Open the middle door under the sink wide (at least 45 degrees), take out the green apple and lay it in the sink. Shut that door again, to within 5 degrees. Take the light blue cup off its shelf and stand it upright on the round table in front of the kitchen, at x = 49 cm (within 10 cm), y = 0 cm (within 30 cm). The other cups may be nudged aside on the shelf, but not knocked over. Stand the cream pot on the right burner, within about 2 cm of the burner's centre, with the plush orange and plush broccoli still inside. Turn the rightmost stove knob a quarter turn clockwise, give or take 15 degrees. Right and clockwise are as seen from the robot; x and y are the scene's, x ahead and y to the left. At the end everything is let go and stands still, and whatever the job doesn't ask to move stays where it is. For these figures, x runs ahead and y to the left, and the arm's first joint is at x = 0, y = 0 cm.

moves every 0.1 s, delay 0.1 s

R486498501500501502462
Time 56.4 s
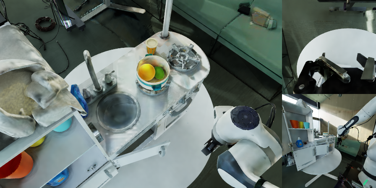C563 R575716309507599509428511431090e624597211

R472495501500502503462
R458493502499502505460
R450492504499503505460
R447492506499504505460
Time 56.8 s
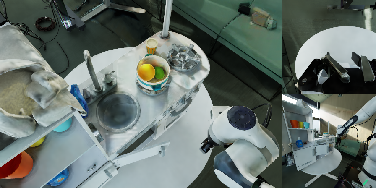C563 R569715309504600509428509432062e623598212

R448493507499504505460
R448493507498504505460
R448493507498504505464
R449493510498505505474
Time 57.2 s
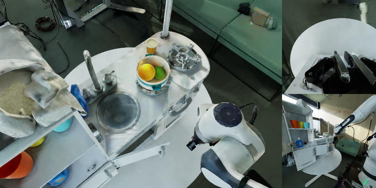C563 R555713310499600509426505433022e619598217

R449494512499505505484
R450496517499505504494
R451498520500505504500
R450500515500505504500
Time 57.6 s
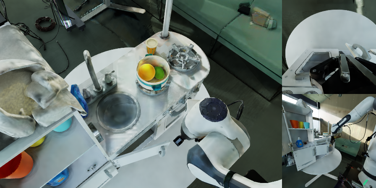C563 R542711313495599509423502436000e614599222

R448501509500504505500
R447501499500504505500
R447500492500504505500
R455500482500504505500
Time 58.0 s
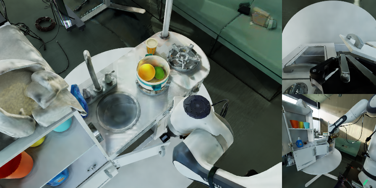C563 R528711315492599510422499438000e608601227

R462499474500504505500
R476499466500504505500
R488498460500503504500
R498498455500503504500
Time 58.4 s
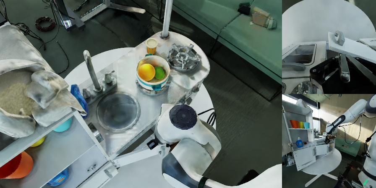C563 R517712307488599510420497440000e606601227

R504496451501503504500
R505495448501503505500
R504494447501503505500
R501494447501502505500
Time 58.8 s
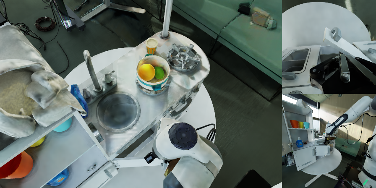C563 R515712295486599510420495440000e609599221

R498494449502502505500
R494495451502503505500
R490495452501503505500
R486496454501503505500
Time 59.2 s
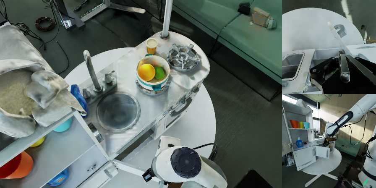C563 R512712280483598511420493441000e613598215

R482496457501503505500
R478496460501503504500
R474496463501503504500
R470496467501503504500
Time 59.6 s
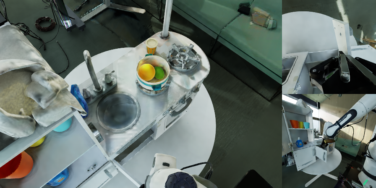C563 R506712267480597512419491442000e614598212

R466497471502502504500
R465498478502502504500
R464500484502502504500
R478502506505502504500
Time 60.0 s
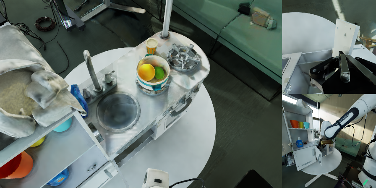C563 R497711258477596514419489443000e612598211

R493504525508502504500
R503507539511501505514
R509510546513501505509
R509515547513501505522
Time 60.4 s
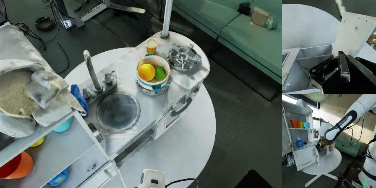C563 R495712264473594522419491442007e609599213

R507518545513502505512
R503519543513501505529
R501520542512501505519
R499521542511501505532
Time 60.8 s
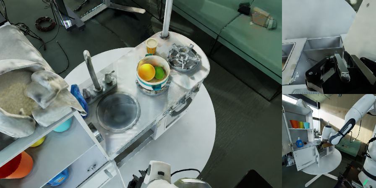C563 R498716278471588536419497442028e607599217

R498520543511501505525
R494513531507501505515
R492511530507501505523
R491509528507501504516
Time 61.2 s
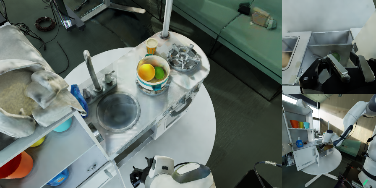C563 R500722289469583546418502442058e604601225

R492509528507500504514
R493507522504500503500
R494506520504501503516
R494505518504501503516
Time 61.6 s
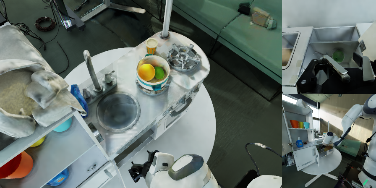C563 R500725295467579552418503442074e601603230

R495504517504501503514
R496504517504501502505
R496504516504501502500
R496503516504501501500
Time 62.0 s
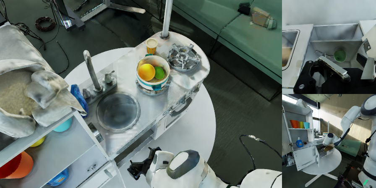C563 R499726299465577554418504442089e599604232

R497503516504501501500
R497503515504501501500
R497502513503501501500
R497501510
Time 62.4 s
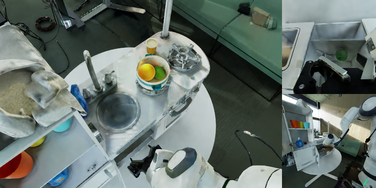C563 R499728301465575556418504442089e598605234

R497499508
R498498507
R498498507
R499499506
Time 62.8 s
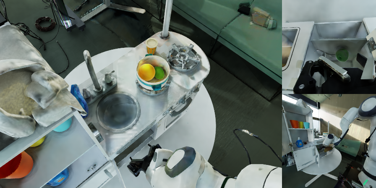C563 R499728303465574557418505443089e598605235

R499500504
R500501502
hold
hold
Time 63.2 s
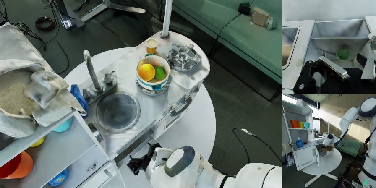C563 R499728304465574558418505443089e597606235

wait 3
R489505506502496502500
R478510512504492504500
R469516518504490506500
R463522521504489507500
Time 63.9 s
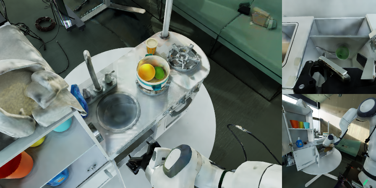C563 R496728306461570559420506440089e596607237

R461525523503489508500
R460526523503490508500
R460524524503494508500
R462522525503497508500
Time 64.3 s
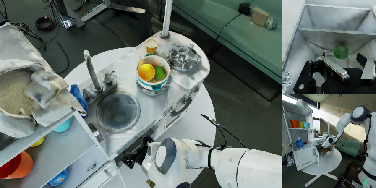C563 R487734313450563559427505432089e590614246

R471516517502498506500
R476513513501499505500
R480511512501500505500
R485507510501500504500
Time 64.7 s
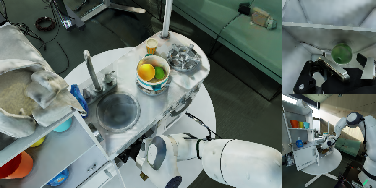C563 R479739320445558561428504431089e586621254

R489506507
R493504503
R496502501
R498501499
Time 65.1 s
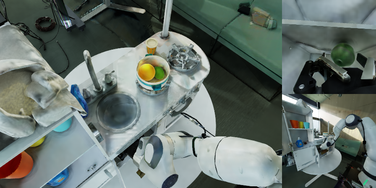C563 R476740322444555562427503431089e584624256

R499501498
R500501497499500500460
R500501498499500500460
R501501498500500500460
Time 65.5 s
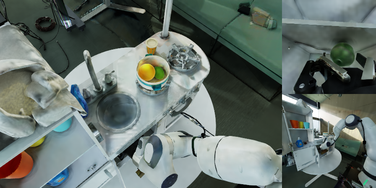C563 R476740322443555561427502431082e584624257

R501501499500500500460
R501501499500500500460
R502502499500500499460
R502502499500500499460
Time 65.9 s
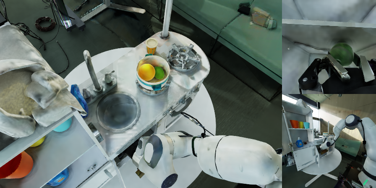C563 R476740322443555561427501431062e585624257

R502502499500500499460
R502502499
R502502499
R502502499
R502502499
R509492492
R517482484
R517482484
R515482487
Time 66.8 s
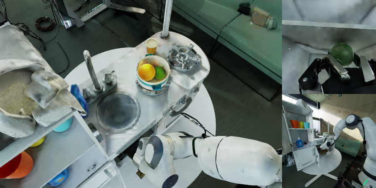C563 R477740320443556561428502431062e585623256

R510482493
R506484497
R504487499
R502492500
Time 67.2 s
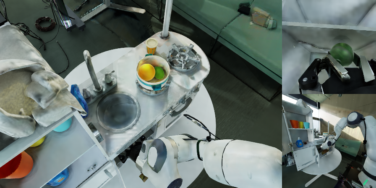C563 R479737318444556561428503431062e587620254

R500497500
hold
R498502500
R498502500
